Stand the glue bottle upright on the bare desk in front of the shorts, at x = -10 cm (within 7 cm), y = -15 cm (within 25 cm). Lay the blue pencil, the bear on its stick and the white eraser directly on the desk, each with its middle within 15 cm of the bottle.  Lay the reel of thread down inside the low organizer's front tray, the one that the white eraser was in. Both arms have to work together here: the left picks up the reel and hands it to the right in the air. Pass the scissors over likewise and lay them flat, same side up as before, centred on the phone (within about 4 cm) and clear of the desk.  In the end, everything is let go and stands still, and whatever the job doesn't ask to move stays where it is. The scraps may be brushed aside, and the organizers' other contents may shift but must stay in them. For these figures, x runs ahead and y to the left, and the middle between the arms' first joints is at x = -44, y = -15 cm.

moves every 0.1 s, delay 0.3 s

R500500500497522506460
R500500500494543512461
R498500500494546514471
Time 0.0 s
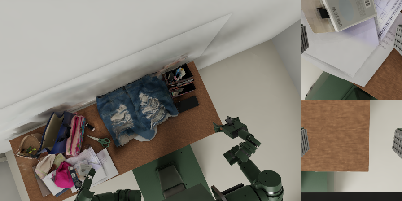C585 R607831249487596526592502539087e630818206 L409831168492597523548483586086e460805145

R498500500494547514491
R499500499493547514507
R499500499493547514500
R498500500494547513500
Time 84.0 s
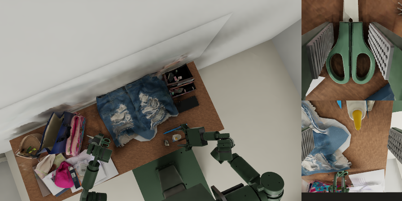C585 R538818223451587491519501402079e609809215 L417861216492600503535500594038e413799144

L500487500
L500487500
L500487501
L500487501
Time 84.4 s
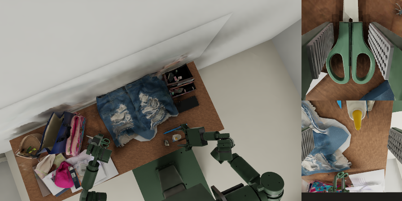C585 R538818223451587491519501402079e609809215 L417857215492600503535500594038e413798145

L500487501
L500487501
L500493501
hold
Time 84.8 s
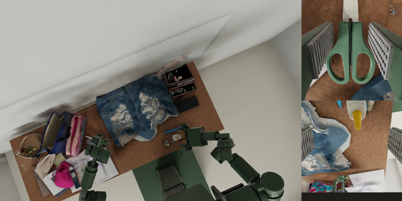C585 R538818223451587491519501402079e609809215 L417851216492600503535500594038e412797147

hold
hold
L504499501500499499500e502500502
L515497506501496498500e506498506
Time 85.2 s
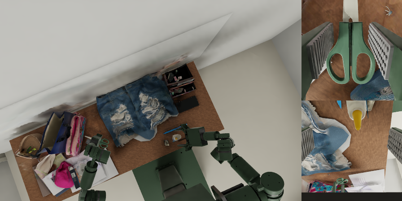C585 R538818223451587491519501402079e609809215 L417850216492600503535500594038e413795148

L529494512501493496500e512496510
L541491515501491494500e518494515
L551487518502489493500e522493517
L559484519502488492500e526490518
L564480517501487491500e529488519
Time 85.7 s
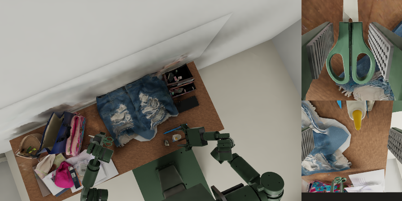C585 R538818223451587491519501402079e609809215 L429848220497600504524497597038e418794152

L567477515500486491500e531485519
L568475513499487492500e532483518
L565474509498488493500e531482516
L560474505498489493500e529484513
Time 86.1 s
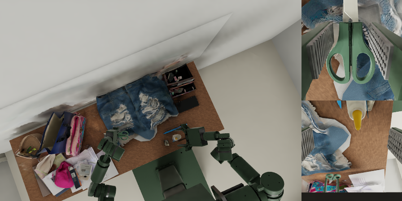C585 R538818223451587491519501402079e609809215 L460838228511599506499494600038e432788161

L553476502498490494500e525486510
L544480500498492495500e521487507
L532485499499494497500e516491505
L519491499500497499500e509495502
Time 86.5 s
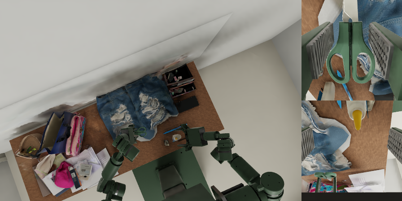C585 R538818223451587491519501402079e609809215 L483828230519598505483498599038e442782166

L507497500e503498501
hold
hold
hold
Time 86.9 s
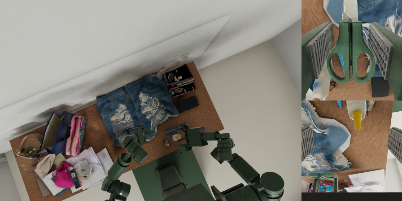C585 R538818223451587491519501402079e609809215 L493824230522597506478499598038e447779168

hold
R497499501e497498501
R489498504500499499500e491494503
R479496507499499498500e482488506
R471494509499500497500e476483507
R466492510500499496500e471478508
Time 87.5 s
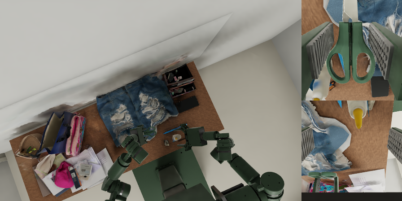C585 R535817225452587490519500402079e604806216 L493824230522598506478499598038e448779168

R463491510500498496500e468474507
R463492509501499495500e468472505
R465492508502499494500e468470504
R469492506503498493500e470469502
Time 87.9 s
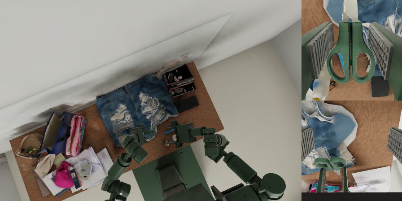C585 R522815229457590489520498402079e595798219 L493824230522598506478499598038e448779168

R474493504503498493500e474472499
R479495503503499495500e479477497
R486497502502500496500e485483498
R492498501501500497500e491489499
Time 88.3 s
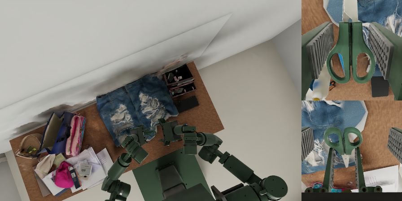C585 R508812232467594492522499402079e583787220 L493824230522598506478499598038e448779168

R497499500e497496499
hold
hold
hold
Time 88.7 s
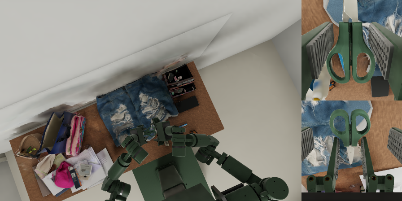C585 R504811232471595494522500402079e578781219 L493824230522598506478499598038e448779168

hold
R499505500
R497510500500499501500
R497512500
R498512499
R498512499
R497512500 Le493498501
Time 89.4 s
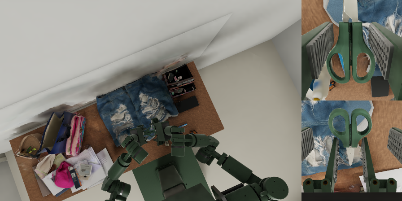C585 R503814232470595494523501403079e578783218 L493824230522598506478499598038e447778168

R497511500500500501500 Le493497501
R498510499e507506502
R498509499e506503503
R498507500
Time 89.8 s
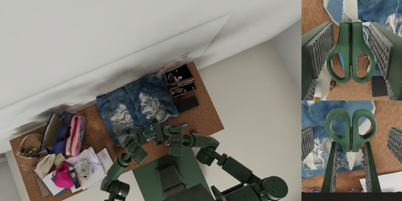C585 R501819232469595494523501403079e579785217 L492824230521598506478499598038e446778168

R499504500500500500495
R500501500500499500495
R500500500500500500495
R500500501500500500491
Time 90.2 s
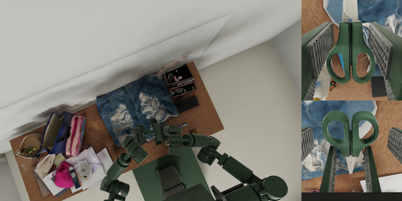C585 R500822232469595494523501403079e581787217 L493824230522598506478499598038e446778168

R500500500500500500491
R500500500500500500491
R500500500500500500491
R500500500500500500491
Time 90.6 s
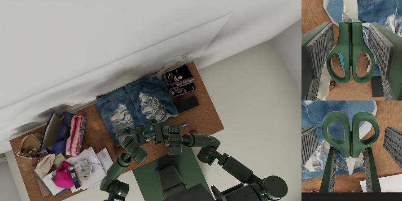C585 R500822232469595494523501403065e581787218 L493824230522598506478499598038e446778168

R500500500500500500491
R500500500500500500491
R500500500500500500495
R500500500500500500495
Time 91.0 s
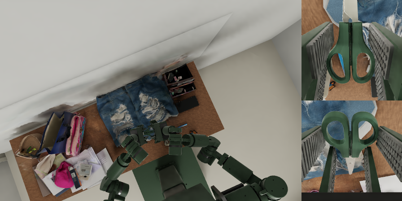C585 R500822232469595494523501403058e581787217 L492824230521598506478499598038e446778168

R500500500500500500495 L500500500500500500517
R500500500500500500505 L500500500500500500517
L500500500500500500514
L500500500500500500505
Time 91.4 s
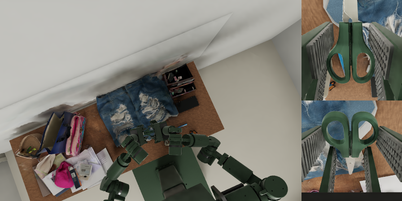C585 R500822232469595494523501403058e581787217 L493824230521598506478499598041e446778168

hold
hold
hold
L499495499
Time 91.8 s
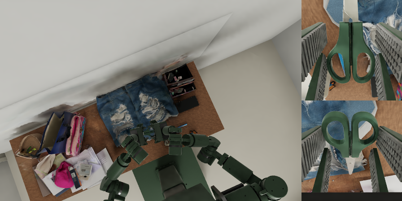C585 R500822232469595494523501403058e581787217 L493824230521598506478499598053e446777168

L498490499
L497489500
L497489500
L499494500
L499495500
L498492500
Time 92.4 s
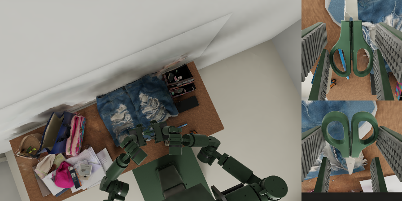C585 R500822232469595494523501403058e581787217 L491820229521598505478499598053e446776169

L499493500
R503497501 L498492499
R505494502 L497489499e494492503
R504493502 L497487499e494491503
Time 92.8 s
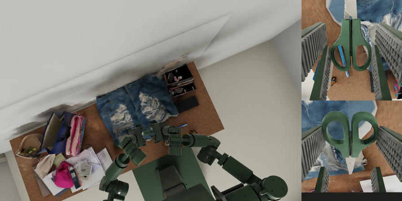C585 R500822232469595494523501403058e581787218 L491817229521598506478499598053e445774170

R504493502 L496487499
R505493503 L496488499
R505493503 L496488499
R502496501 L498493500
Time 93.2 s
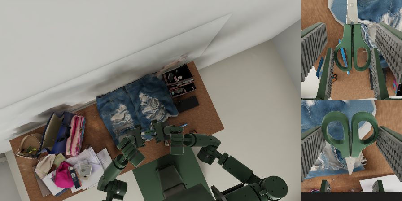C585 R503820232469595494523501403058e581786219 L489812229521598505478499598053e444771171

hold
hold
hold
R502502502e502501501
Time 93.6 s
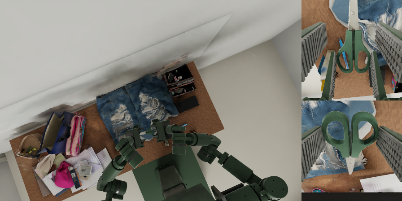C585 R504818233469595494523501403058e582785220 L488809228521598506478499598053e444769171

R508506509498499500500e506504504
R515511519497498500500e512506507
R522515526496498501500e517509510
R530519532495497502500e523512511
R537523536495497502500e527513512
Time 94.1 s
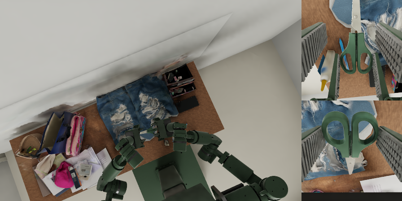C585 R509821239469595490525498403058e586788222 L488809228521598506478499598053e444769171

R543525538495498503500e531514512
R549525539495498504500e535514512
R553525539496497505500e537513511
R556524537497498507500e538513508
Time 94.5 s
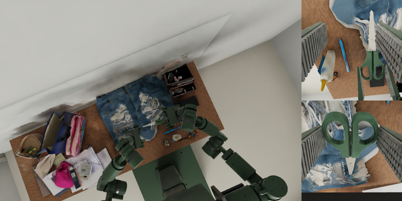C585 R526831255465592481531492405058e598793227 L488809228521598506478499598053e444769171

R557522534498499507500e539513506
R557520530499499507500e538510505
R555517526500499507500e536509503
R551514523502499507500e533507501
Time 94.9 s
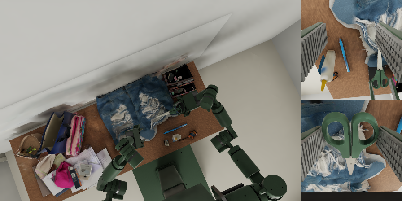C585 R547840269458588476535492407058e612798230 L488809228521598506478499598053e444769171

R546512519502500506500e529506500
R538509514502500505500e523504499
R527505509502500503500e517502499
R516503505e510501500
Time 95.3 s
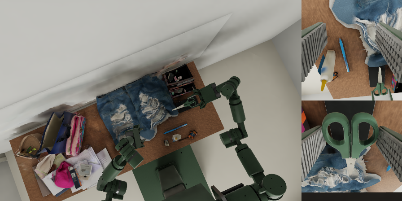C585 R570847279449583477537497407058e626801231 L488809228521598506478499598053e444769171

R506501502e503500500
hold
hold
hold
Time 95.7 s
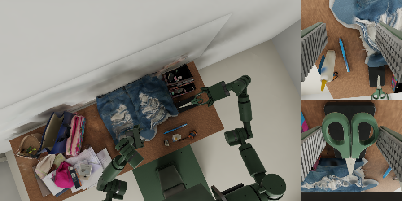C585 R577848281447582479537500407058e631801231 L488809228521598506478499598053e444769171

hold
R500506500500500501490
R500511500
R500511499
R500511500
R500511500
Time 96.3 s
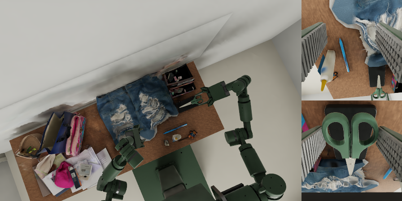C585 R577850282446582479537500407058e632802230 L488809228521598506478499598053e444769171

R500511499
R500510500
R500508500
R500506499
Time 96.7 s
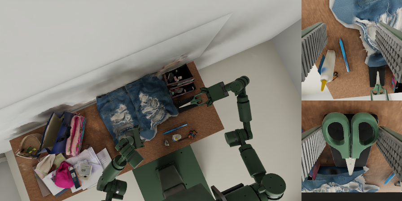C585 R577855282446582479537500407058e632803229 L488809228521598506478499598053e444769171

R500505499
R500502500500500500514
R500500500500500500513
R500500500500500500511
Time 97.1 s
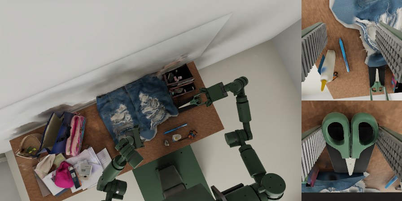C585 R577858281446582479537500407058e632804228 L488809228521598506478499598053e444769171

hold
hold
hold
hold
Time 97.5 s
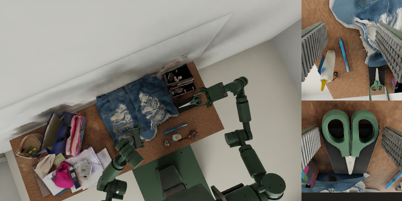C585 R577858281446582479537500407069e632804228 L488809228521598506478499598053e444769171

R501495501
R502490501
R503489501
R503489501
R502489502
R502488502
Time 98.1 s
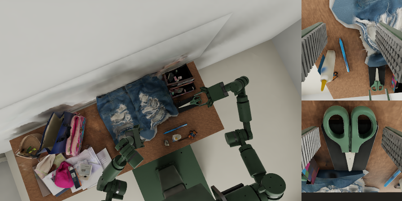C585 R578855282446582479537500407069e633803229 L488809228521598506478499598053e444769171

R502488501500500500511
R502489501500500500511
R503489502500500500509
R503489502
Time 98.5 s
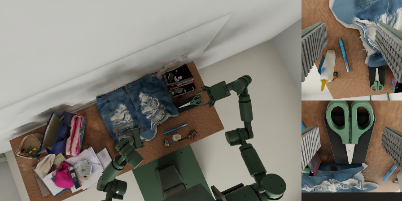C585 R579850282446582479537500407070e633801231 L488809228521598506478499598053e444769171

R502488502
R502488501
R503489501
R503489502
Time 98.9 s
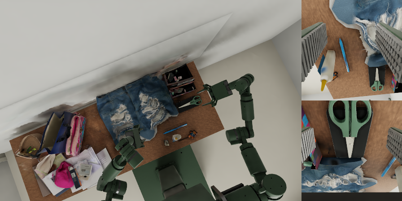C585 R580845283447582478537500407078e633800232 L488809228521598506478499598053e444769171

R501493501
hold
hold
hold
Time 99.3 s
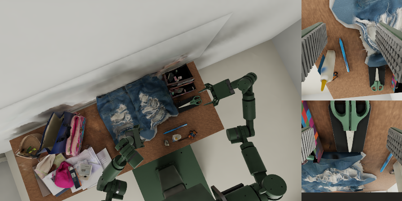C585 R581841283446582479537500407078e633798234 L488809228521598506478499598053e444769171

hold
hold
hold
hold
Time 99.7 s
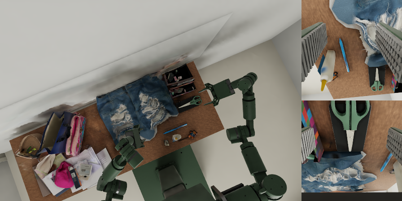C585 R581841283446582479537500407078e633798234 L488809228521598506478499598053e444769171

hold
hold
hold
hold
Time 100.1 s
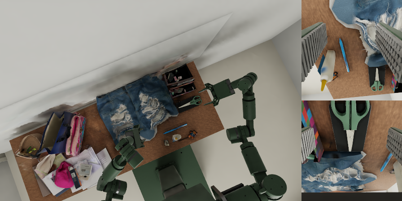C585 R581841283446582479537500407078e633798234 L488809228521598506478499598053e444769171

hold
hold
hold
hold
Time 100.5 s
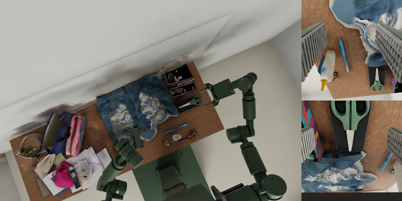C585 R581841283446582479537500407078e633798234 L488809228521598506478499598053e444769171

done
